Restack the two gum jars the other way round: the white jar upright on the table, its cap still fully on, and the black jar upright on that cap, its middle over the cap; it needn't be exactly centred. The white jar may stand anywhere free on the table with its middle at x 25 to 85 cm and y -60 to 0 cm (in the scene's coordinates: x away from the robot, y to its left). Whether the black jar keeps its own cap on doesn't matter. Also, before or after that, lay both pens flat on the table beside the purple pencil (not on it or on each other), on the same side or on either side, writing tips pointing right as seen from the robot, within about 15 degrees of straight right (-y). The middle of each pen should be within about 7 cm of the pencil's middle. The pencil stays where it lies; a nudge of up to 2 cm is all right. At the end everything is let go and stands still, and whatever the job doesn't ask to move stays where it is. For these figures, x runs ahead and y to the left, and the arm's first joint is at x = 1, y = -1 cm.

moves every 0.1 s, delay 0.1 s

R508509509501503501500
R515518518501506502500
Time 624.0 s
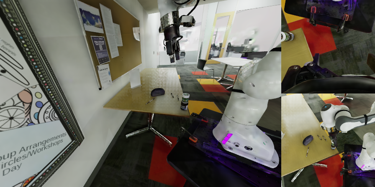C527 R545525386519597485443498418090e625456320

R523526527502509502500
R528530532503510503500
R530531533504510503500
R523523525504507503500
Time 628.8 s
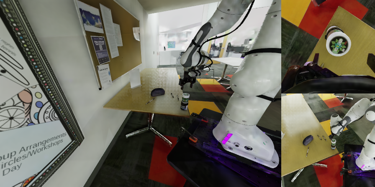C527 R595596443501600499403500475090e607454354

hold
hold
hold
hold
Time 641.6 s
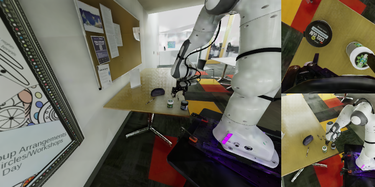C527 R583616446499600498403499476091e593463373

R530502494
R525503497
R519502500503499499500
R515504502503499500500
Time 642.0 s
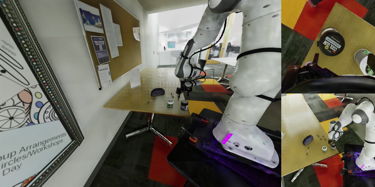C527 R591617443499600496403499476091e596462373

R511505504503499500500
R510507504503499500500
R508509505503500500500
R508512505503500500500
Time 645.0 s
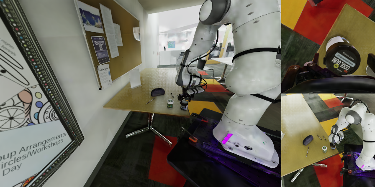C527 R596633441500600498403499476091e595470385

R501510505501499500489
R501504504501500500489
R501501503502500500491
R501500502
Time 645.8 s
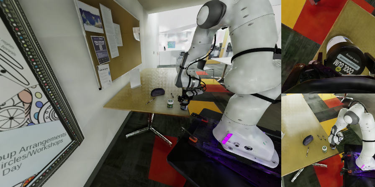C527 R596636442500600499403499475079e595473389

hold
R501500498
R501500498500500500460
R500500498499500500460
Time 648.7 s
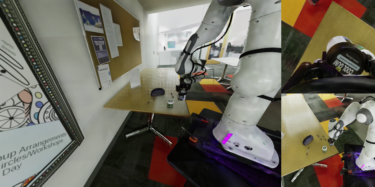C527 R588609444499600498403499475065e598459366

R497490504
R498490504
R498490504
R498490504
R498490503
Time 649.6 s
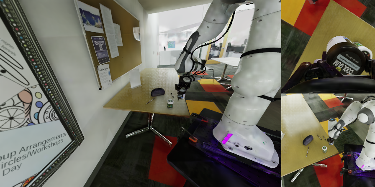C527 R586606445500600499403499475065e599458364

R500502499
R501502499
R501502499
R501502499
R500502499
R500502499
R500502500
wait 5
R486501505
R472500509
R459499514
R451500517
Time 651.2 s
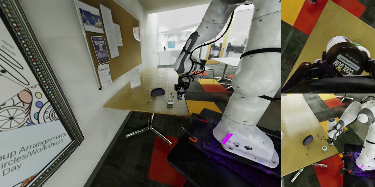C527 R583606445500600499403500475065e598458365

R451501517
R464502514
R472509512
R478514511
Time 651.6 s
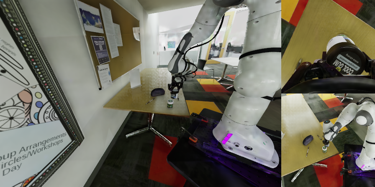C527 R570606448500600500403500474065e593460367

R480517509
R481516508
R485516507
R489514507
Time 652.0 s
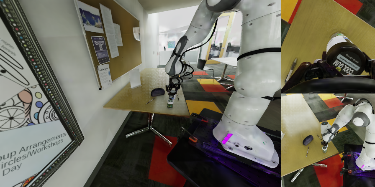C527 R566610449501600499403501474065e589462371

R491513507
R492512507
R493511506
R493511506
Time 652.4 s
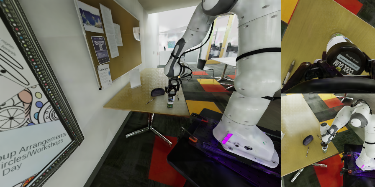C527 R566613450502600498403501475065e587464373

R494511506
R494509506
R494506507
R494504507502500503490
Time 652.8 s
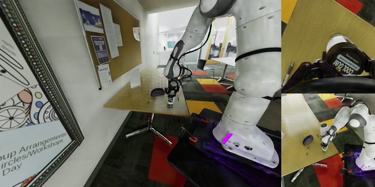C527 R565616449502600498403502475065e586465374

R494502507502500503490
R495502506
R495502505
R497502504
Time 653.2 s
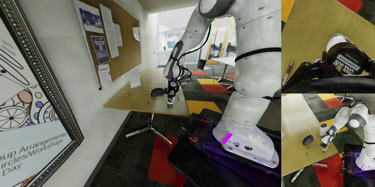C527 R564616450501600499403501475065e586466375

R499502503
R500502502
R500501501
hold
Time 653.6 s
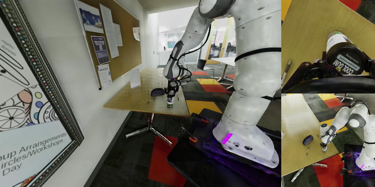C527 R564616451500600500403499475065e586466375

hold
hold
R500501500500500500525
R500501500500500499525
R500501500499500499525
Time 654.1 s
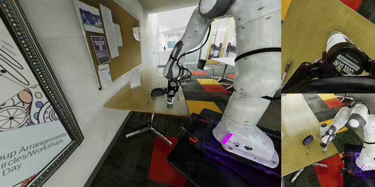C527 R564616451499600500403499475069e586466376

R500501500499500500519
R500499500500500500510
R500498499
R500497499
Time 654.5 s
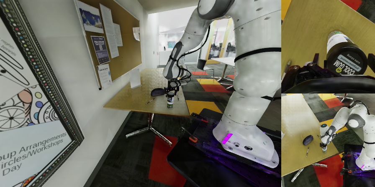C527 R564617451500600499403500475091e586466376

R500497499
R500497499
R500498499
R500498498
R500498498
R500483498
R500469498
R504453506499501500500
R509442512499503499500
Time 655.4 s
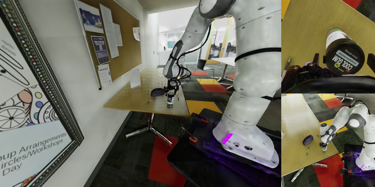C527 R563614453499600500403499475091e587465375

R515451524499505498500
R518466532499505498495
R520483538498506498500
R516496528497504497500
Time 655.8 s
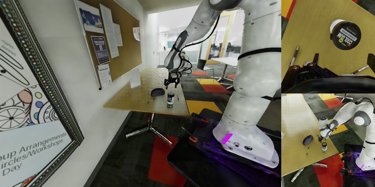C527 R566599460497600502402498478088e592461370

R517503532497504497494
R516507536497504497495
R518508544497504498500
R514509534497503498500
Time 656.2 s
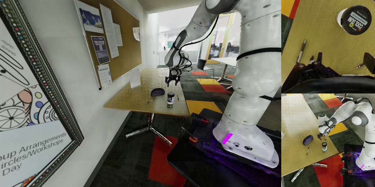C527 R570597469498600501401499483080e591463373

R515509537497503498494
R515509539497503498494
R516508545498504499495
R513508535498503499500
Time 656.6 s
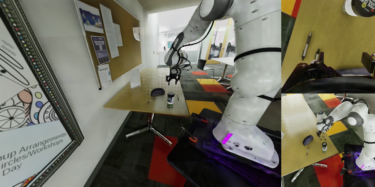C527 R575597480499600501401499487074e590467379

R514509537497503499494
R514509539497503499494
R516508545497504499500
R512508536497503499500
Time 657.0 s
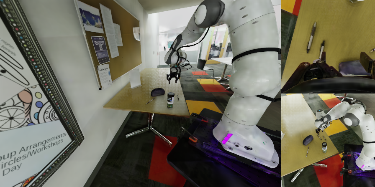C527 R579597490499600501400499490068e590472386

R513511537497503499494
R513513540497503499494
R515514545498503499495
R515525544498504499494
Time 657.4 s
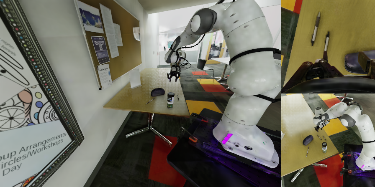C527 R583597501499600501400499494062e590478392

R514536542497504499494
R512544538497504499500
R508551531497504499495
R504556525498504499494
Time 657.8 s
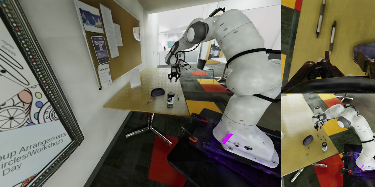C527 R588604512499600501400499499056e590488401

R502556520498505499495
R500542515498504500500
R499537513499504500500
R499533511500504500500
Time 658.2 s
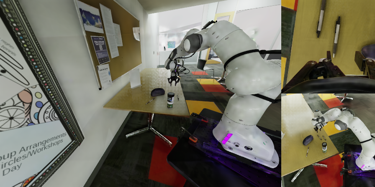C527 R589617516500600499400500501051e590499407

R499532509500505500500
R499531508500504500500
R499526507500504500500
R499524507501503500500
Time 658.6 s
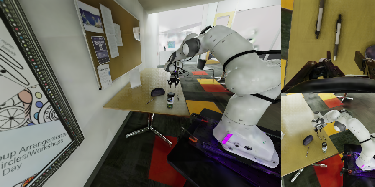C527 R590623517500600499400500504051e590504409

R498521506501503500500
R498520505501503500500
R498520504
R499520504
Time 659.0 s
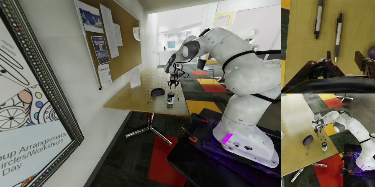C527 R590627517499600499400500505051e590507411

R499520504
R499518504
R499515504
R499512504
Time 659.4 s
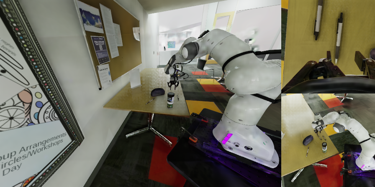C527 R590629517500600499400500505051e590509411

R498511504
R498510503
R499509502
R500507502
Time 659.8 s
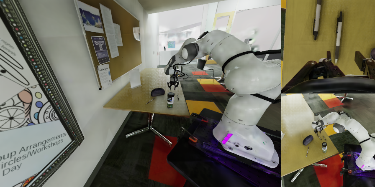C527 R589631518499600499400499506051e590510412

R500504501
hold
hold
R500498500
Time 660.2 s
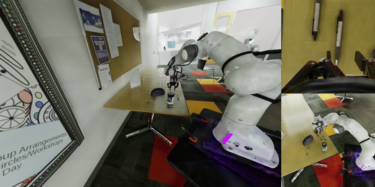C527 R589633518499600500400499507051e590512412

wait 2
R500499498
R500499498
R500499498
R500499498
R500499498
R500499498
R500499498
R500499498
R501499498
R501499498
R501499498
R501499498
R501499498
R501511494499503500500
R501522489499505500500
R501532490500505500500
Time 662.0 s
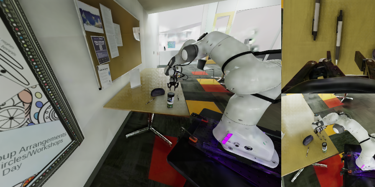C527 R589633518499600499400500508051e590512412

R500538494501504500500
R499536500
R499531504
R499523507
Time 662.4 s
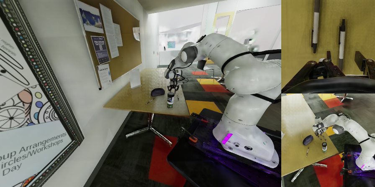C527 R590642514500600497401500511051e590515413

R499516509
R498511511503501501482
R498508512503501501482
R498506512502501501485
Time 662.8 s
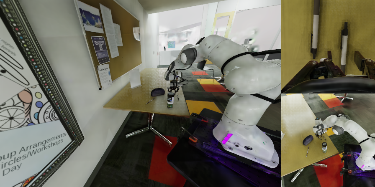C527 R590646513500600497401501511043e589517413

R498506511502501501494
R498506510
R498507509
R499507508
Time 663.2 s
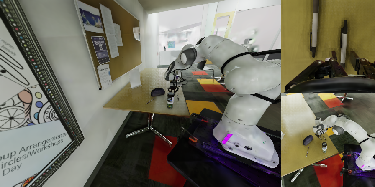C527 R590646514500600498401500511032e590517413

R499505506
R500503504
R499500503
R500500501
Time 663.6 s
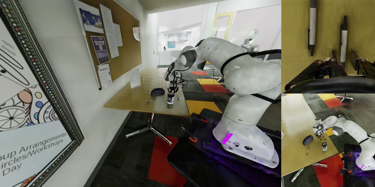C527 R590647516499600499401499512032e590520414

R500500499500500500468
R500499499500500500468
R500500498500500500471
R500500498500500500481
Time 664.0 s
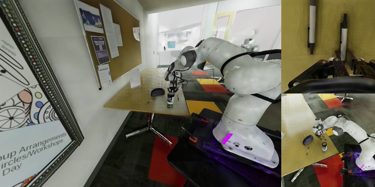C527 R590647516499600499401499512016e590520414

R499500497500500500490
R500500497500500500492
R500500497500500500492
R500500497500500500492
R500500497
R500500497
R500500497
R500500497
R500489497
R500478497
R499467496
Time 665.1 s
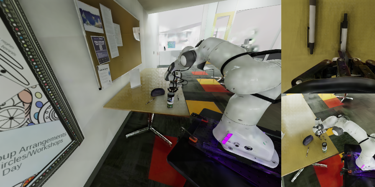C527 R590647517499600500401499512009e590520414

R497456495
R493456491
R490459486
R493470485497499498492
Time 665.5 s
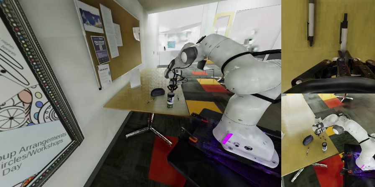C527 R588639518498600502401498512009e590515413

R497480485497499498492
R502487487497500498492
R506490489497500497492
R506491491497500497492
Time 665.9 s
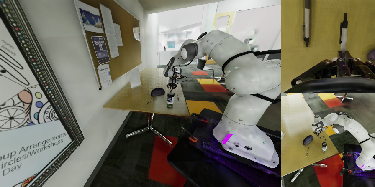C527 R585635516497600502401497512009e588510411

R506490493498500497492
R505490494498500498492
R503492495
R502495497
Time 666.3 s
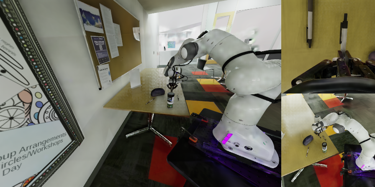C527 R586633515499600500401498512009e588509411

R501499498
hold
R500502500
R500502501
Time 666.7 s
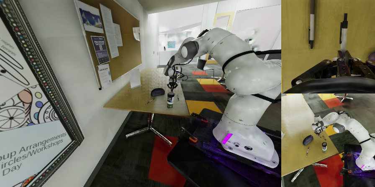C527 R587632514499600499401499512009e588507410

R500501502
R500501503
R500501503
R500501503
R500501503
R500501503
R500501503
R500501503
R500501503
R500501503
R500501502
R500502502
R500502502
R500502501
R491503491500503500492
R482503481500507500492
R472504470500510500492
R465503462500512500492
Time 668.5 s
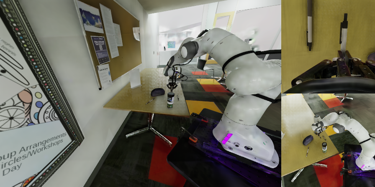C527 R584633513500600499401500516009e587507410

R464499457500514500492
R475494464500511501492
R476491464501511501492
R475491463501512502492
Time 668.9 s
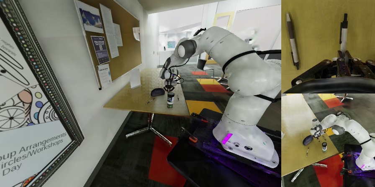C527 R574637505501600499403501526009e580505407

R470492460501514502492
R476492466500511502492
R473492466500511501492
R470492467500512501492
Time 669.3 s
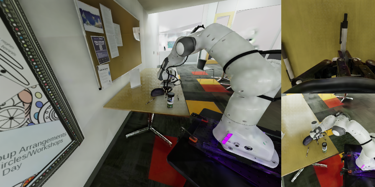C527 R565637497501600499407501536009e575501403

R465493466501514502492
R473493472501511502492
R471493475501511502492
R468493477500513502492
